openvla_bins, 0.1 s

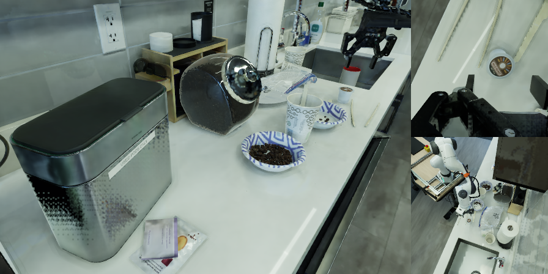R 492 -227 848, 2 79 62, -99 -9 15, 70. Camera 401, 1 -84 -54

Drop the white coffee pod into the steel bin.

129 130 130 127 128 128 202
